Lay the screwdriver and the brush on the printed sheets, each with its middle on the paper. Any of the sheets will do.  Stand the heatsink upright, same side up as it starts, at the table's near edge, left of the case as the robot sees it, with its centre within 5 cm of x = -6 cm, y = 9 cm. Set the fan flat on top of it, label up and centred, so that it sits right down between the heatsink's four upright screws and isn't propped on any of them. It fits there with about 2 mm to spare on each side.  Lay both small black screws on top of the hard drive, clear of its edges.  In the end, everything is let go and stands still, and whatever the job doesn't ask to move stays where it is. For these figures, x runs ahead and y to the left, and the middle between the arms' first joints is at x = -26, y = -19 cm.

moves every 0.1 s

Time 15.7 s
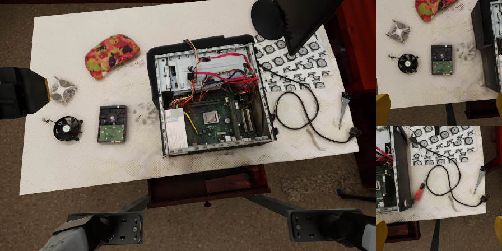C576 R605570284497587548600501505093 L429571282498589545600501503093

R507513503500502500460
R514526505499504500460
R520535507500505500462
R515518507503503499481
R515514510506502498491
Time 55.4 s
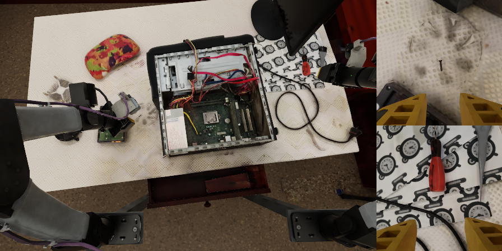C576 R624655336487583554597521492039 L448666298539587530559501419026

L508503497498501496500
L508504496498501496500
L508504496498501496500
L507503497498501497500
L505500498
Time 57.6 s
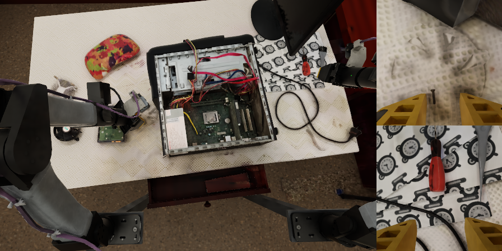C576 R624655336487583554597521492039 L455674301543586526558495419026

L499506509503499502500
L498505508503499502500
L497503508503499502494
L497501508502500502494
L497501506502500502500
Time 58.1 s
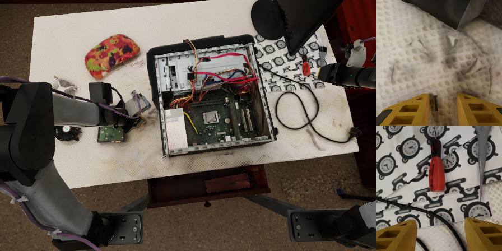C576 R624655336487583554597521492039 L455676302543586527559496419020

L497501505
L497501502
L497501502
L498501502501500502490
L498501502501500502490
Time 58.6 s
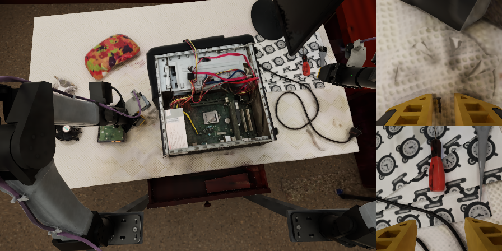C576 R624655336487583554597521492039 L455676303543586528559497419013

L498501501500500502495
hold
hold
hold
L499501499500500500490
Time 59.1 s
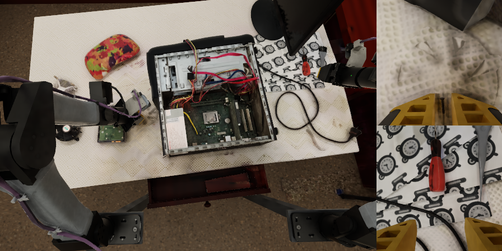C576 R624655336487583554597521492039 L455676304542586528559498419007

L499501499500500500490
hold
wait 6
L495490495
L491479492
L487464487496503505498
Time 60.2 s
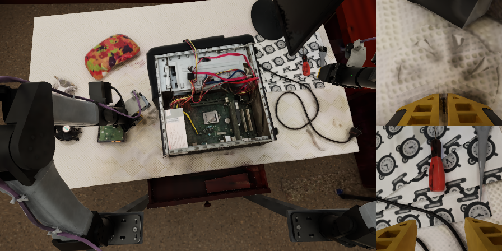C576 R624655336487583554597521492039 L454675303541587527558498418003

L483449486494505510498
L478445484492508515498
L473449481490510518498
L466467471487511520498
L461481462485510519498
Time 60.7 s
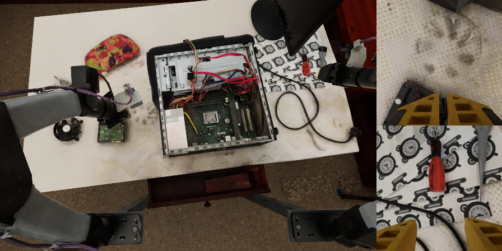C576 R624655336487583554597521492039 L446660299527595517549502413003

L465489464487508516498
L472497472490506513498
L480501482494505510498
L484504487496504508498
L486507487496503506498
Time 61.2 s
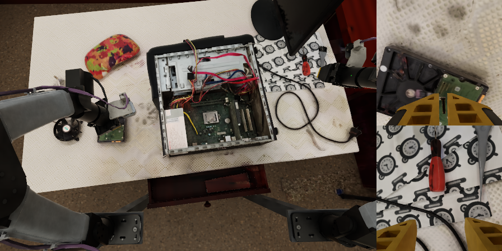C576 R624655336487583554597521492039 L438662292515599507542500409003

L490507487496502504498
L493510488496501503498
L495510490497500502498
L496510492
L496509492
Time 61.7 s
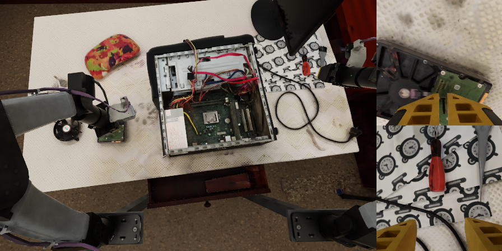C576 R624655336487583554597521492039 L436665291513599505540499408003

L496506493
L497506493
L497507493
L497506492
L497504492
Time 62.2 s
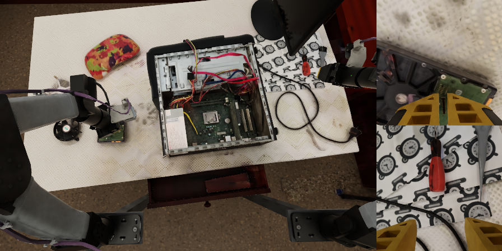C576 R624655336487583554597521492039 L436668291513599505540500408003

L497502493
L497501493
L497501493
L498500495
L499499497
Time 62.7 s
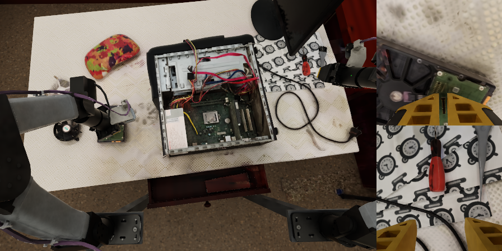C576 R624655336487583554597521492039 L435668290512599504541499409003

L500499498
L500499498
L500499498
L500499498
hold
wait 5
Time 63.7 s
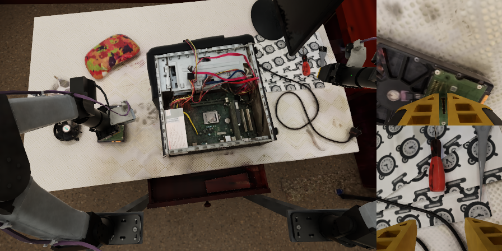C576 R624655336487583554597521492039 L435668289512599503541498409003

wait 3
L500501501
L500504501
L500505501
L500506502
L500505503501500500514
L500505503501500500510
L500504503501500500506
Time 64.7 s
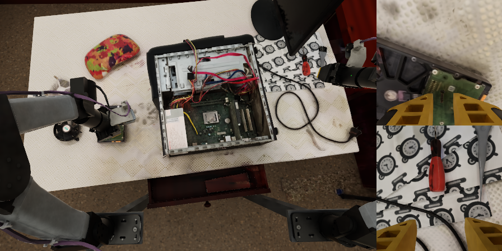C576 R624655336487583554597521492039 L435669288512599503541498409013

L500503503
L503489501503501496513
L506475499504501492513
L511468496506503485507
L516465496509505478500
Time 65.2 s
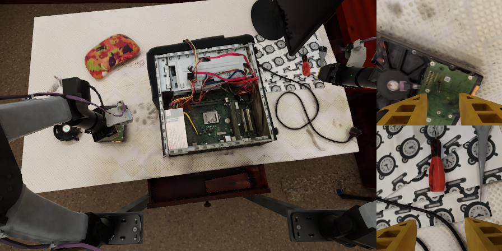C576 R624655336487583554597521492039 L435664287518598506541498409025

L525472490509506473500
L532479484509508471500
L541482478510508470500
L545481477512508470500
L546482479513507471500
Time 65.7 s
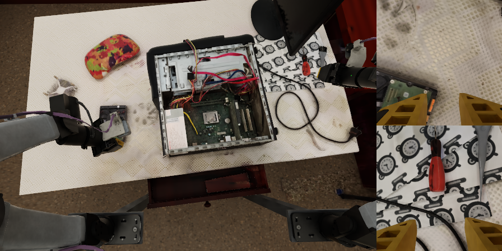C576 R624655336487583554597521492039 L445660275547588509535490407025

L545483485515507472500
L535484495515505477500
L533484495516504476500
L533484495517504475500
L536486491517505472500
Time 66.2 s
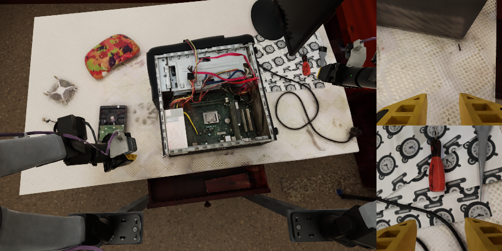C576 R624655336487583554597521492039 L457658266568572512528490405025

L537488490517505471500
L536496494516504474500
L533501497514503478500
L527501504514502483500
L522501510512501487500
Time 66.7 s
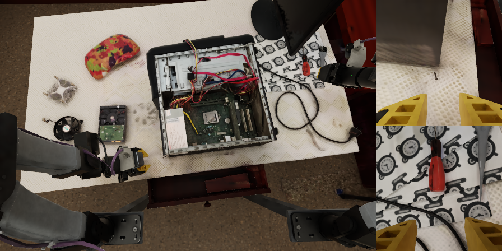C576 R624655336487583554597521492039 L468661259583554515522493403025

L517501513510500490500
L514502513507500492500
L513501511505500493500
L512500509504500493500
L512500507503500493500
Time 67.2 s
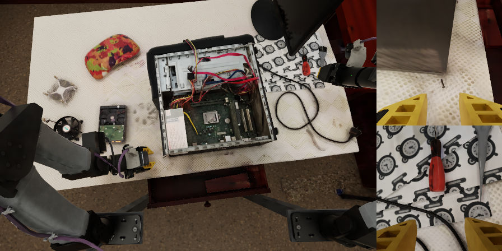C576 R624655336487583554597521492039 L471665262584551518522498403025

L511500506503500493500
L512500505503500494500
L511498503502500494500
L510496503502501494500
L507494503502501494500
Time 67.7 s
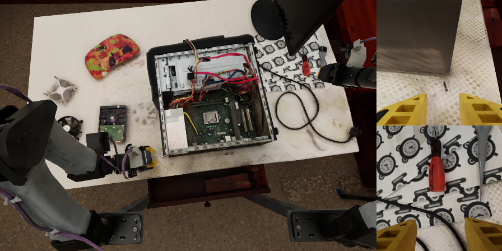C576 R624655336487583554597521492039 L472667263584551519523499403025

L507494502502501494500
L507494501501501494500
L507494501501501494500
L506494500501501494500
L504495500501501496500
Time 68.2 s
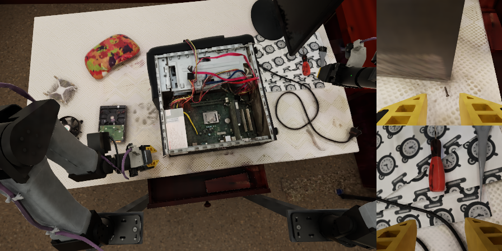C576 R624655336487583554597521492039 L474666263586548520523499403025

L503497500
L502499500
hold
hold
hold
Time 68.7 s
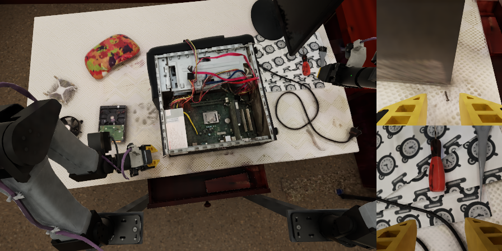C576 R624655336487583554597521492039 L474666264587546520522500403025

hold
L504508498
L508514498
L510517497
L507512502
L505508509504498501500
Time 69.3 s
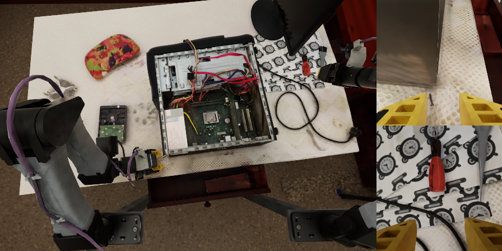C576 R624655336487583554597521492039 L478671260588545516521495402025

L504506511504498502500
L505507510503498502500
L503506509503498502500
L501506509503498503500
L499505510503498503500
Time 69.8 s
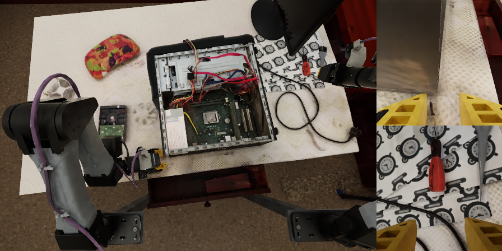C576 R624655336487583554597521492039 L480672261588544517521496402025

L498504509503498503500
L497505507502498504500
L497506507502498504500
L498508507502498504500
L497509507502499504500
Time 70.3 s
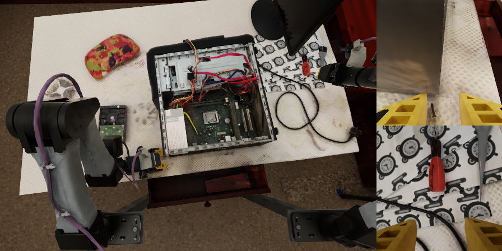C576 R624655336487583554597521492039 L481673261588543517521495402025

L497510507502499504500
L496509509503499504500
L496509506502498504500
L497507506503498504495
L497506507503499504495
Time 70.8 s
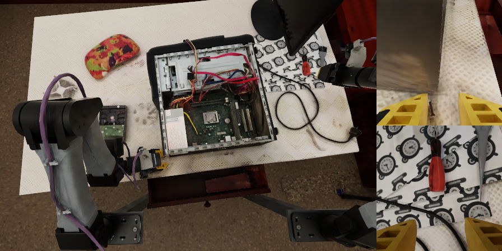C576 R624655336487583554597521492039 L481674261588543517521495402022

L496504508503499504500
L496504508503499504500
L497504507503499504500
L497503506503499503500
L498501504502499502490
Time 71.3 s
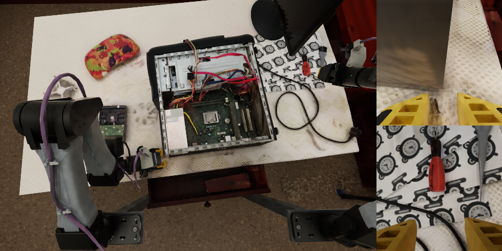C576 R624655336487583554597521492039 L480675262587546518522497403018

L499500503502500501490
L499500502501500501495
hold
hold
L500500502
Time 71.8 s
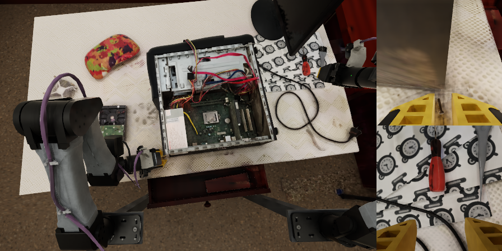C576 R624655336487583554597521492039 L480675262587546519522498402011

L500500502500500500490
L500500502500500500490
hold
hold
hold
hold
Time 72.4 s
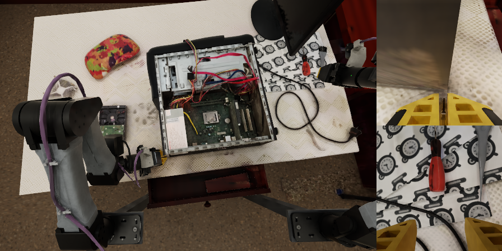C576 R624655336487583554597521492039 L480675263587546519522499402003

hold
hold
hold
L494489498
L489479497
L484466499497496505498
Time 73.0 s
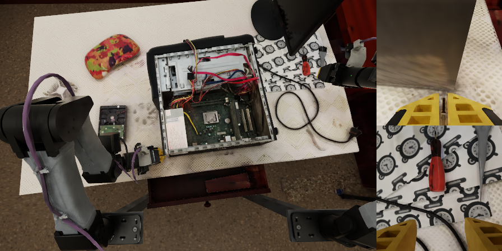C576 R624655336487583554597521492039 L478671266586547521523502403003

L484461494492494509498
L485468490486492513498
L484479490482489515498
L477492492477486516498
L471498495476485517498
